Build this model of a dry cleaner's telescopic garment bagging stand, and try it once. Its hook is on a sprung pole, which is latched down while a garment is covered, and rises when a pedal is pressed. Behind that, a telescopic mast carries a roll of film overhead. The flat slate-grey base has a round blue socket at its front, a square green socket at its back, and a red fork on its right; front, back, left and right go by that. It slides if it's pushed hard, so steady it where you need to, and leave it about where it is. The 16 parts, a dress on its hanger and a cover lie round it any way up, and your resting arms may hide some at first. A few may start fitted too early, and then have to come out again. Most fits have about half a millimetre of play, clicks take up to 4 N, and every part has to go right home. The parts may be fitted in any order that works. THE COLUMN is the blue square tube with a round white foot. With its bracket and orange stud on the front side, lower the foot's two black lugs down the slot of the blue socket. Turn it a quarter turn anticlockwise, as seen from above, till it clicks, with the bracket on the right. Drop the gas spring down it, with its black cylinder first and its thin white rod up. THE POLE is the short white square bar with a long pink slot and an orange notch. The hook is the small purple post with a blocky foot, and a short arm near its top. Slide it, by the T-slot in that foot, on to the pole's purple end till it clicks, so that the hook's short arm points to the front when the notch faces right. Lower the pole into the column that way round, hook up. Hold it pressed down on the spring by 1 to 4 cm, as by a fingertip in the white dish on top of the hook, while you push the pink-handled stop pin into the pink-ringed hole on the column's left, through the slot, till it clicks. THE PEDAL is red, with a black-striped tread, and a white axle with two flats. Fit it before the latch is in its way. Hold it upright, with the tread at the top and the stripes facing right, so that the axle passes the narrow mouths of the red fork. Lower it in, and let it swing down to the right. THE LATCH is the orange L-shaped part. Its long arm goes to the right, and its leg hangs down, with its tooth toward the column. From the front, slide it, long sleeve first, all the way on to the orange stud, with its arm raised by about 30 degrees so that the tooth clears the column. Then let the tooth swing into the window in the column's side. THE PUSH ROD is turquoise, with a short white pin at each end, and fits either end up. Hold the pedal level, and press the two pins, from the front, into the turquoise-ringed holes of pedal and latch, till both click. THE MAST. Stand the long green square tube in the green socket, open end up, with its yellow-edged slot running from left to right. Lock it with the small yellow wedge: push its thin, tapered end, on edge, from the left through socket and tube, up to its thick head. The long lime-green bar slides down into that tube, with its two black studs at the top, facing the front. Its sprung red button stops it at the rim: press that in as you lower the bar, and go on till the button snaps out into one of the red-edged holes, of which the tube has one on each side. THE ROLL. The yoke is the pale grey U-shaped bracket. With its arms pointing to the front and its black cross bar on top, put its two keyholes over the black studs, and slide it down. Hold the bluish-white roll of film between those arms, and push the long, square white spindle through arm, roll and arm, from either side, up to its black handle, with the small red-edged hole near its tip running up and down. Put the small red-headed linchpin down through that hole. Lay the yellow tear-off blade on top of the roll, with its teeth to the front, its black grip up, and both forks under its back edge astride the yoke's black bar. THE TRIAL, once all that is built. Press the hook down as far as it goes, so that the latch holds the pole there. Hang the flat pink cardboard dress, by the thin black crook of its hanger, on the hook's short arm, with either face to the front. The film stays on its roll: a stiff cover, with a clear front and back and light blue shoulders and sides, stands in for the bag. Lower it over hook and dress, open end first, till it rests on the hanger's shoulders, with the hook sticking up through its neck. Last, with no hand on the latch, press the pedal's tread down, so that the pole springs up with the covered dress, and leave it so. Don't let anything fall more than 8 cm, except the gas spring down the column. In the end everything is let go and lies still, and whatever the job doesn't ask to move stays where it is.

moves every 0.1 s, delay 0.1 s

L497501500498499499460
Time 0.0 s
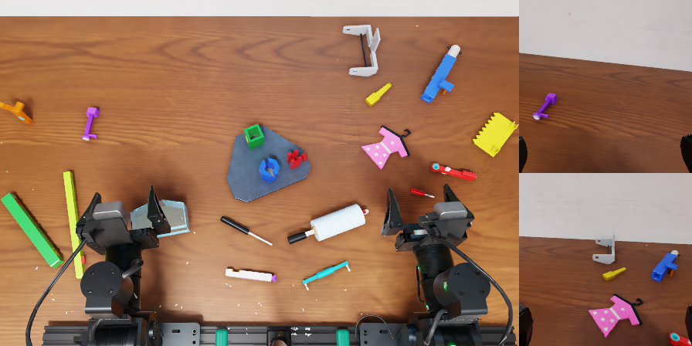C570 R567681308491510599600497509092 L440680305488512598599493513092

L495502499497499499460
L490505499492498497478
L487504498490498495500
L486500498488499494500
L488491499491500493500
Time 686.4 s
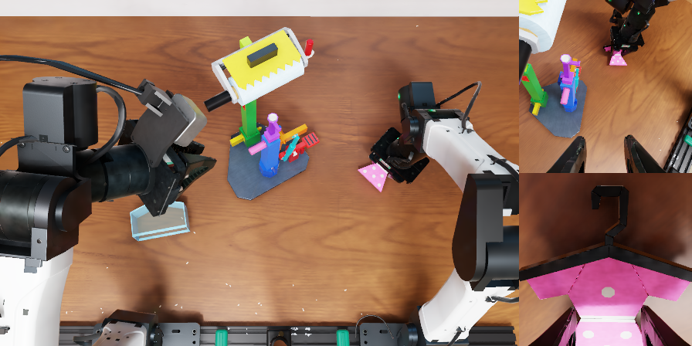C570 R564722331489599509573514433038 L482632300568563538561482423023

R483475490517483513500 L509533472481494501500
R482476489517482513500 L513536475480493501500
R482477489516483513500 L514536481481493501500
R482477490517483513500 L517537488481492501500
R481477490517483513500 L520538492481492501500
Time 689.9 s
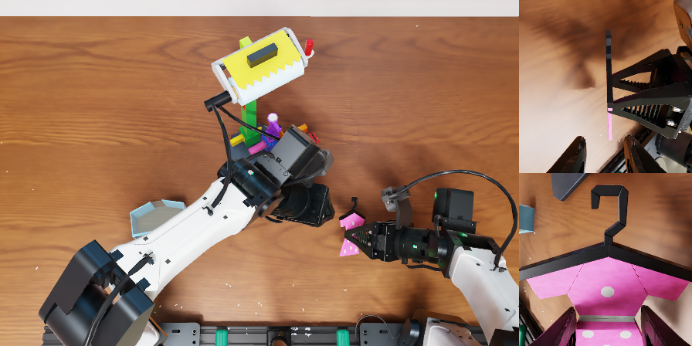C570 R543710293426562525567571521038 L529692299563578496574439470023

R501498503 L506501502
R501498503 L504499502
R501499502 L502499502
hold
hold
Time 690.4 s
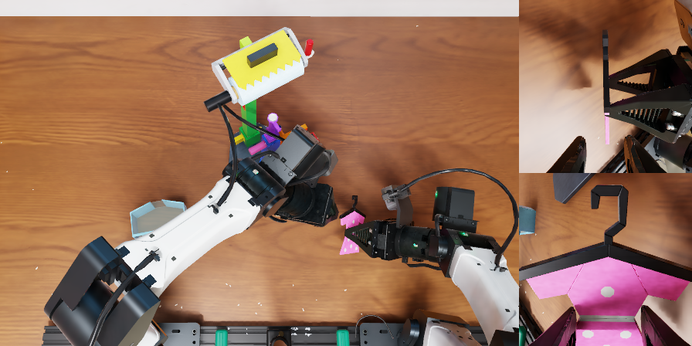C570 R543710294426562526567571522038 L531693299563578496574439470023

hold
L502503500499500500500
L504505499
L507510498
L509513496498500501500
L508514496498500502500
L506514497498499502500
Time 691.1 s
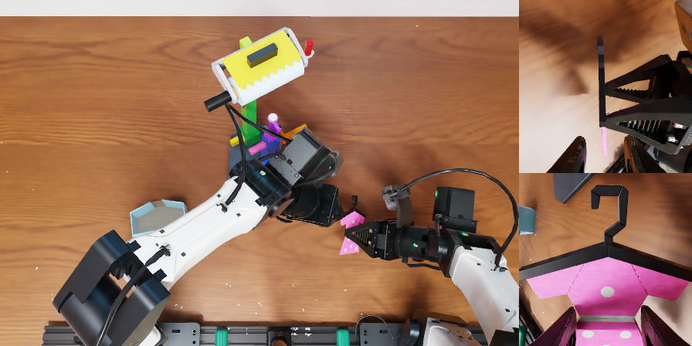C570 R543710294426562526567571522038 L534695299563578495573439470023

L506511498
L505510498
L504511497
L502511497
L501510497
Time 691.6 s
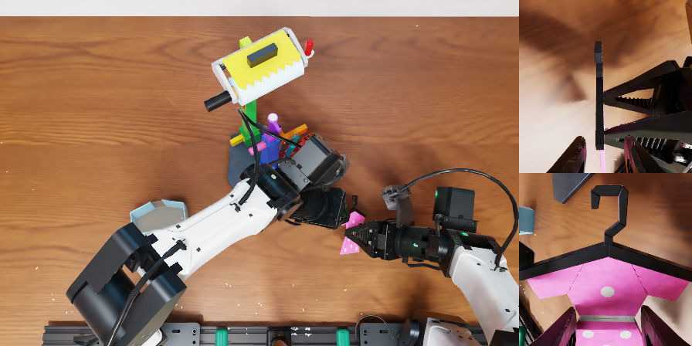C570 R543710294426562526567571522038 L538699299563578496573439470023

L501510497
L501511497
L500510496
L499509496
L498508496
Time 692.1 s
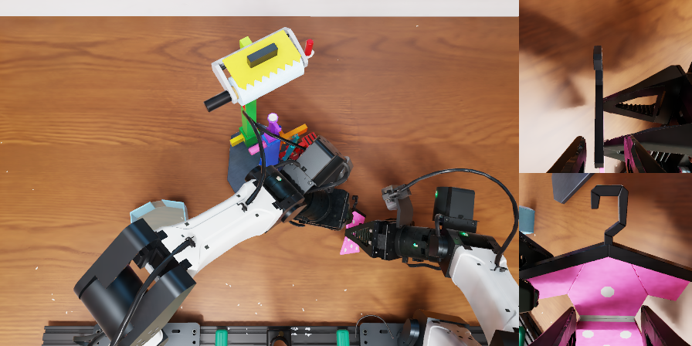C570 R543710294426562526567571522038 L539701299563577496573439471023

L497507497
L497507497
L497507497
L497506497
L497505497
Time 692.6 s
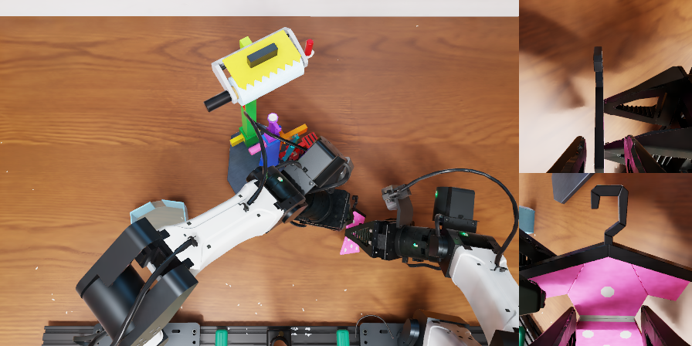C570 R543710294426562526567571522038 L540701299563578496574439471023

L497505497
L497505497
L497504497
L497504497
L497504498
L498503498
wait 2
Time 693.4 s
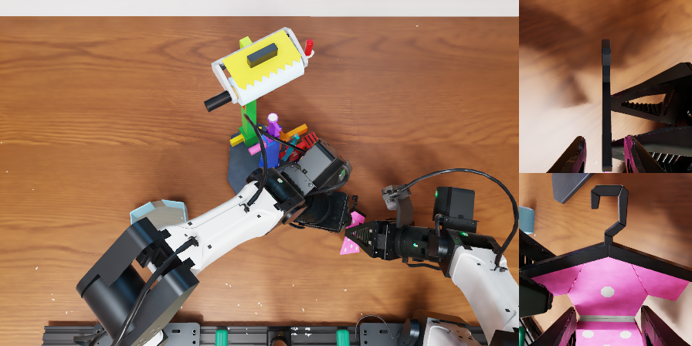C570 R543710294426562526567571522038 L539702298562578495574439471023

hold
L500499500500500500477
L500499500500500500477
L500499500500500500495
hold
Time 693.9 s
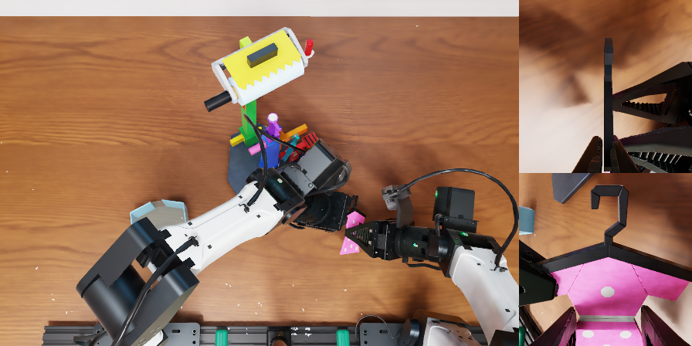C570 R543710294426562526567571521038 L539703298562578495574439471004

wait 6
R500500500500500500507
R500500500500500500507
R500500500500500500505
hold
hold
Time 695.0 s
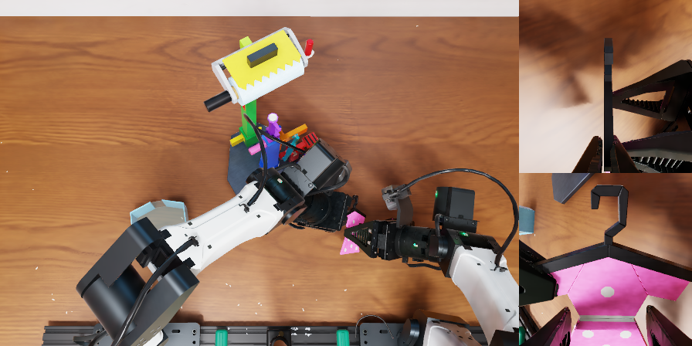C570 R543710294426562526567571521044 L539703298562578495574440472004

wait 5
R504497498 L500500500
R507495496
R515487494
R520481493503498499500
R517475499510495498500
R511472505516491497500
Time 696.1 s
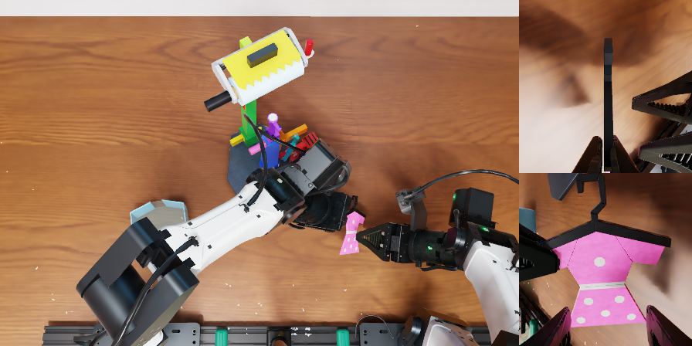C570 R549706291427564525568572513044 L539703298562578495574440472004

R498471511521488496500 L497496502502500500497
R489471515524487495500 L494492505504500499497
R482470517524487496500 L488482510511500497497
R479469518523487497500 L482472513517502495497
R478470517521487497500 L478464518524502493497
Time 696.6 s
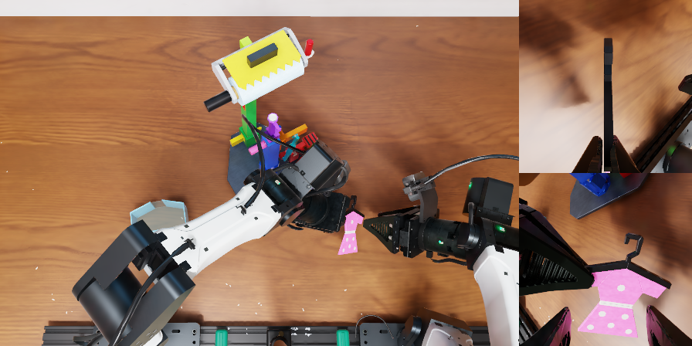C570 R549695297429561534570559541044 L537701298562578497574440469004

R478470516520488497500 L475462522527503492497
R478471517519489497500 L473468521527503494497
R478471517519490497500 L473472520527503495497
R479472517518490497500 L473475519527503495497
R480473516518490496500 L473476518527504495497
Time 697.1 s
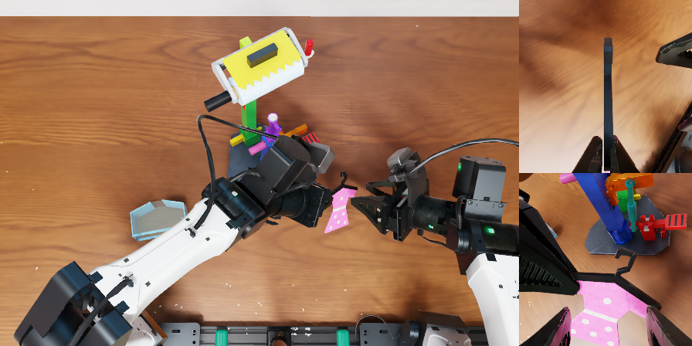C570 R540681307425552541563535570044 L528686305572566521565446447004

R481474517519490495500 L473478518526504495497
R481475517520490494500 L473480517526504496497
R482478517519490494500 L474483515526504496497
R482479517519490493500 L475485513526505495497
R486485513515492494500 L475488512526506495497
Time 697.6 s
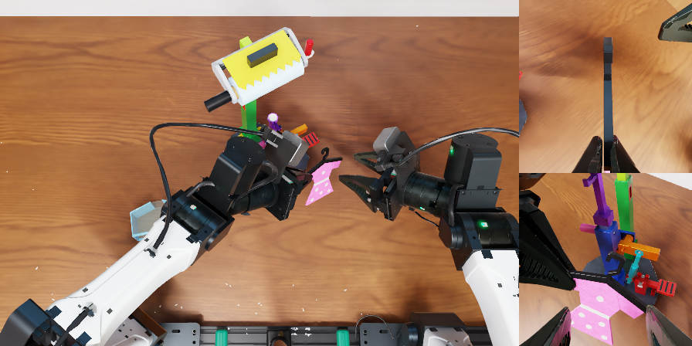C570 R534669314422544545555512582044 L519678312577551539561461431004

R489490509511494495500 L476490511525506496497
R493497505506496496500 L483494505517505498497
R494500503503497497500 L486496503514505499497
R495502502502498498500 L487496504514505498497
R496502501 L486496506513504498497
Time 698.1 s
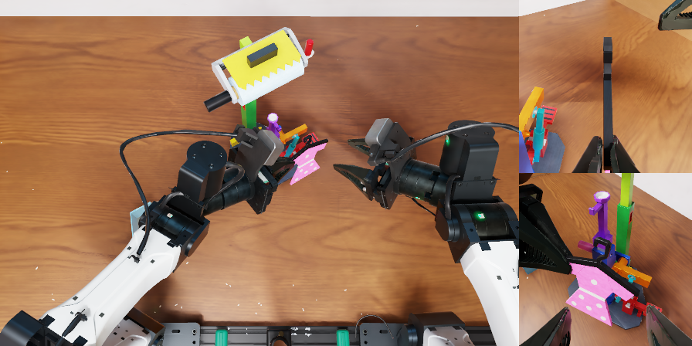C570 R531665317421541546551501586044 L511674318581533549556478420004

R496503501 L490499502508504499497
R496503500 L492501501505503500497
R497502501 L493502502504503500497
R498501501 L492503505503502500497
R499501501 L492504506503502500497
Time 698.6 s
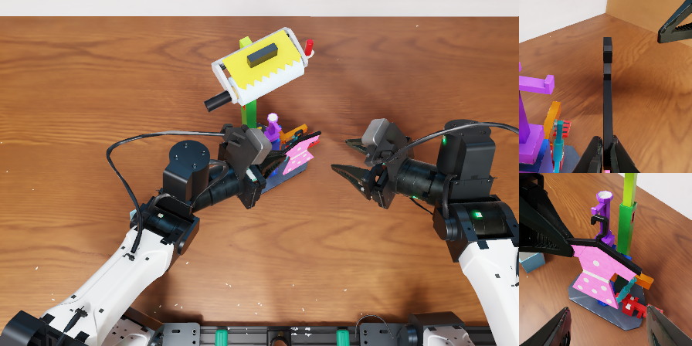C570 R530666317421542545550500587044 L508673319583527549555484418004

L494505504
L494505503
L494504504
L495504504
L497503502
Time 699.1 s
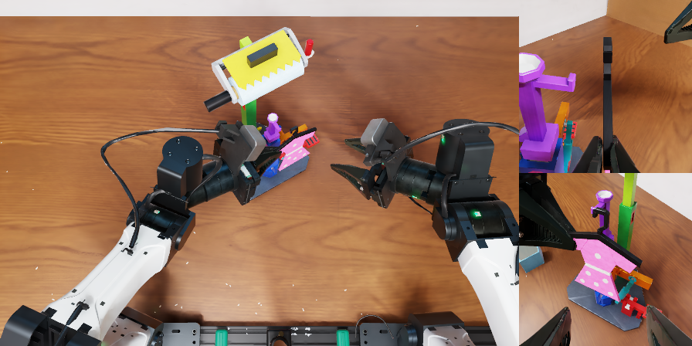C570 R530666317421542545550499587044 L506673321583527549554485417004

L498502501
L498502502
L498502502
L498502502
L498501501
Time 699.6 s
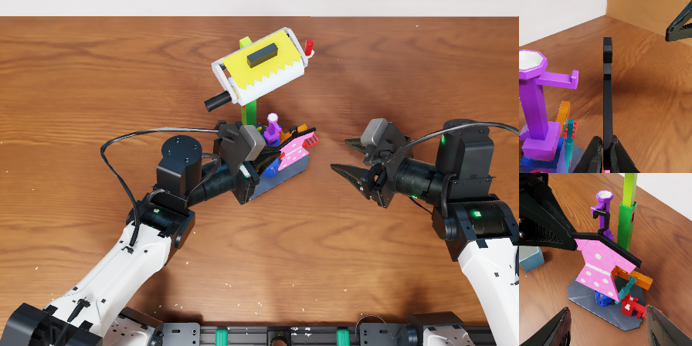C570 R530666317421542545550499587044 L506674321583527549554485417004

hold
hold
hold
hold
L499501501
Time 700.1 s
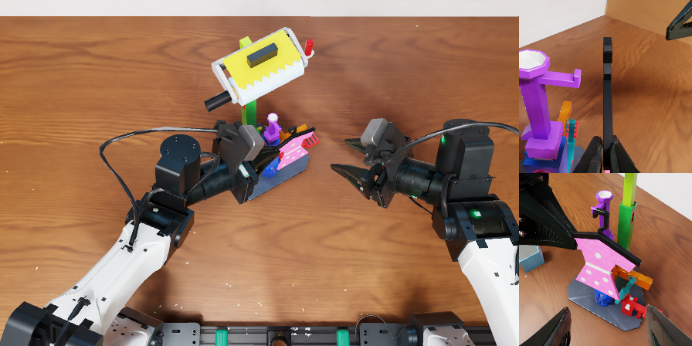C570 R530666317421542545550499587044 L506674321583527548553486416004

L499501502
L497501504
L495500506499501500497
L496498505
L498495505
L498493506
